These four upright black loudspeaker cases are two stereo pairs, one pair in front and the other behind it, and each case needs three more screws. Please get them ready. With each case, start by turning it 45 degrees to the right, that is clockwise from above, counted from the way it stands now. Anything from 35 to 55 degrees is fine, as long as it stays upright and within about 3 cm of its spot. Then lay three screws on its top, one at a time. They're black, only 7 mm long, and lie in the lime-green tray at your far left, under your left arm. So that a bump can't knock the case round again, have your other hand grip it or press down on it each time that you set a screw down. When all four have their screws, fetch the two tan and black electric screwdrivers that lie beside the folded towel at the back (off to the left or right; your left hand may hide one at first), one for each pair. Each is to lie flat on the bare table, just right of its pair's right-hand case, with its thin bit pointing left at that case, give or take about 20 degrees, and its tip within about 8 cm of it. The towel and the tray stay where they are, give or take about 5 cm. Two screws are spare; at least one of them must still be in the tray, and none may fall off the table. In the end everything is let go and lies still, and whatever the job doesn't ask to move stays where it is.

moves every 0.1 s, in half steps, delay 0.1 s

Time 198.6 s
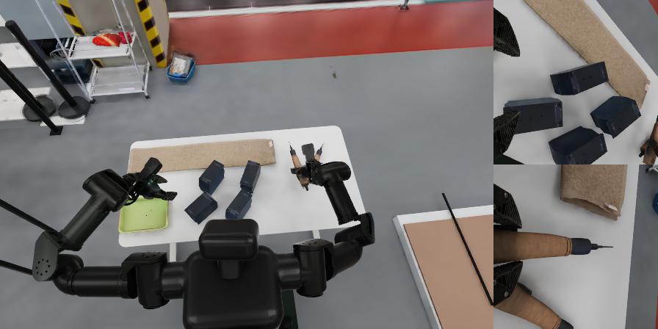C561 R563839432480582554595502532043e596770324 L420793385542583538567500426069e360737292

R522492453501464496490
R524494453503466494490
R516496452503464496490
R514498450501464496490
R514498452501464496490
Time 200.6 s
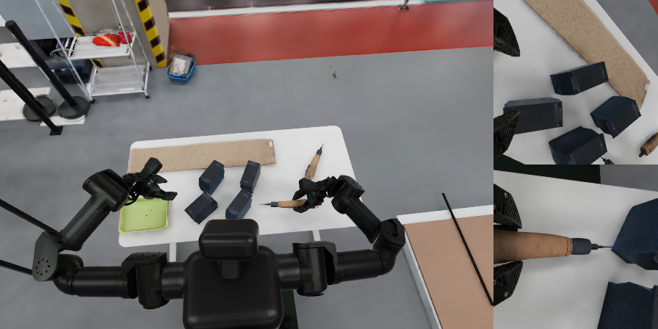C561 R550844385443582497496501600043e612755311 L420793385542583538567500426069e360737292

R485504504502490500490
R499508508
R503512509
R503514507
R501512506
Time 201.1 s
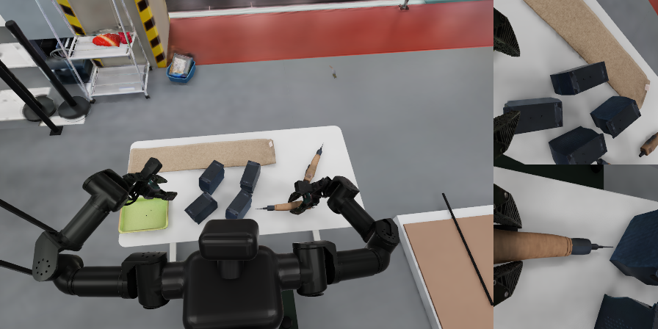C561 R548848384443582495492501600043e610759313 L420793385542583538567500426069e360737292

R503510507
R501510506
R503512507
R501508504
R503502505
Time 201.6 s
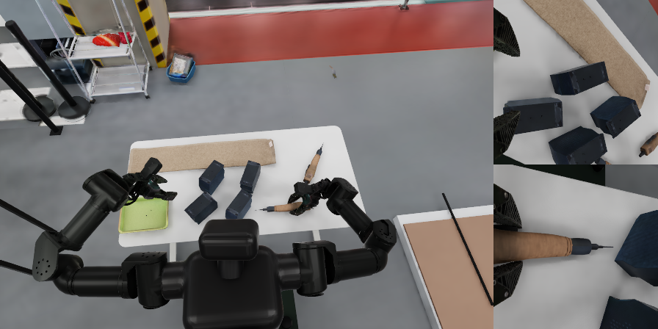C561 R548851385443582495492501600043e609761313 L420793385542583538567500426069e360737292

R503498505
R501498504
R501498504
R501498504
R501498504
R501498504
R501498504
R499498504
R499498504
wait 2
R502498500500500500516
R502498500500500500516
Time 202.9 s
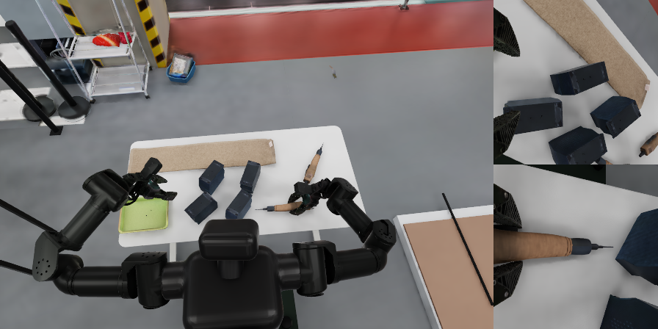C561 R548851385443582495492500600043e609761313 L420793385542583538567500426069e360737292

R512484500500500500514
R523472496498500500506
R540460503498508498500
R546454506500514498500
R542470513499526496500
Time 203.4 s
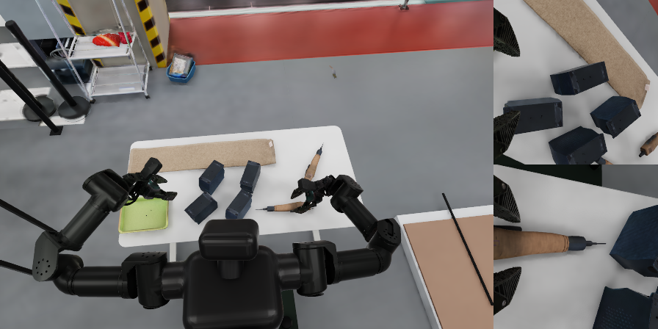C561 R553841387442581499497499600057e612756312 L420793385542583538567500426069e360737292

R537486522497536493500
R529492523497536493500
R530494527497536495500
R528496529497536495500
R528498529497536493500
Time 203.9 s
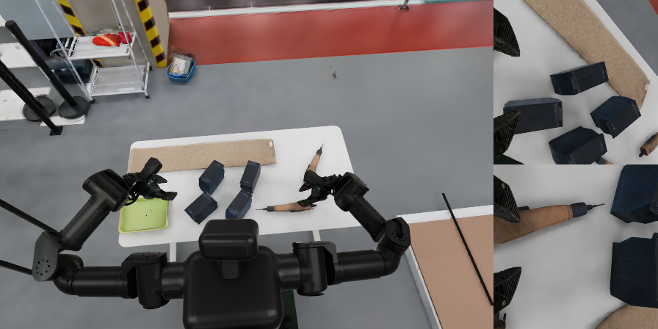C561 R560838396448583517531500595057e615750310 L420793385542583538567500426069e360737292

R525496531499536496500
R525496533499536496500
R525500531497536495500e493520503
R517498533496536497500e487530506
R513500531496536499500
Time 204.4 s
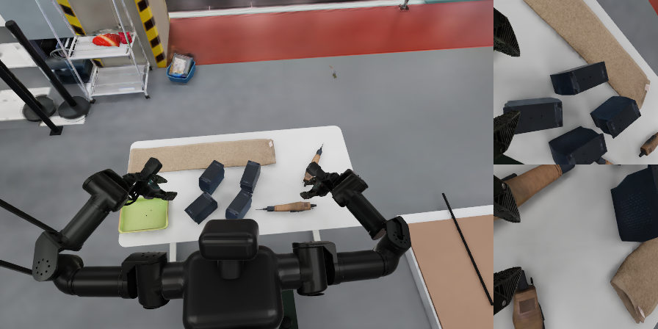C561 R567837407461586533564499577057e613753311 L420793385542583538567500426069e360737292

R515500531496536499500
R515498535498536500500
R514498537498536500500
R515500535496536499500
R514498537496536499500
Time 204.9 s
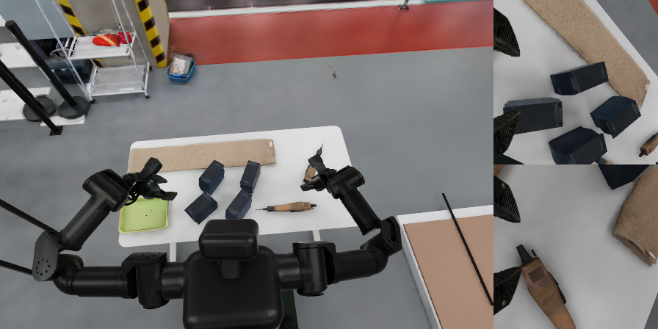C561 R571836415474587541584499554057e607761315 L420793385542583538567500426069e360737292

R514498537496536499500
R512498536496536501500
R510500536498536502500
R510502536498536502500
R510504536496536501500
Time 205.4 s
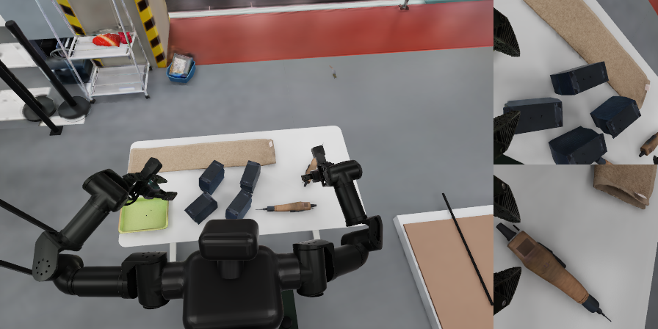C561 R576836425490589545597499523057e596771324 L420793385542583538567500426069e360737292

R510502538496538501500
R508502538495538503500e448510544
R510504536495536503500e457498541
R516506537495536503500
R506508536497534504500
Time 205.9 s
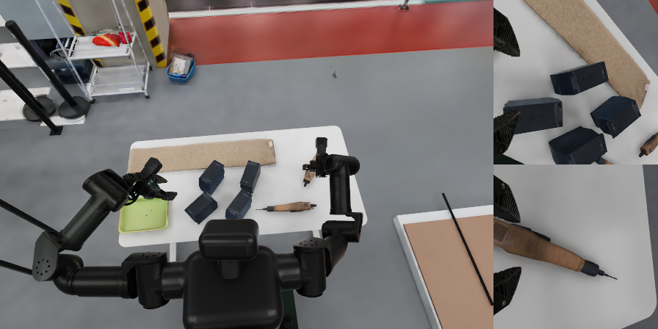C561 R581837435506590543599499488057e582775335 L420793385542583538567500426069e360737292

R503506521498520502500
R503508517497518504500e491488517
R511510520498522502500e493484519
R512512514496520499500
R503508509498512500500
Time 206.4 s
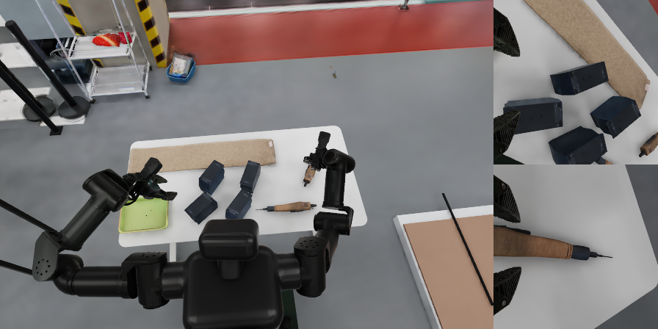C561 R584838441513591540595500468057e576773341 L420793385542583538567500426069e360737292

R499510506498510500500
R505514505496512499500
R501516504498514502500
R502510502498508500500
R498512498e508496499
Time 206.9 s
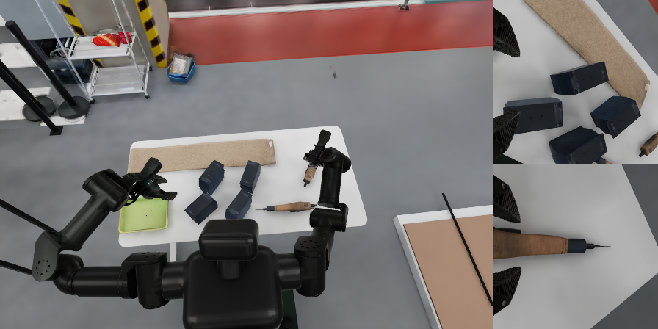C561 R584840443517591537591500458057e573772344 L420793385542583538567500426069e360737292

R500514500e511496498
R513514494
R511508494
R509504495
R509504495
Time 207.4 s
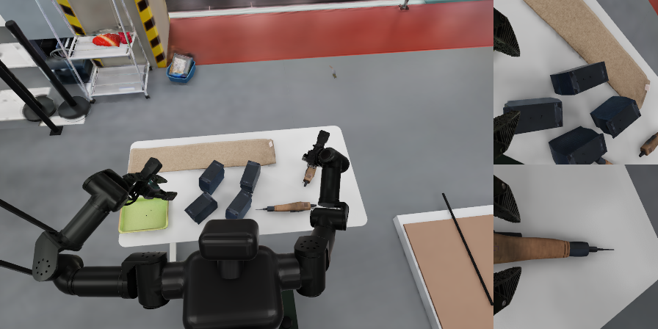C561 R583841444516591537591501459057e573771344 L420793385542583538567500426069e360737292

R511504496
R509504495
R507502497
R505502497
R505502497
hold
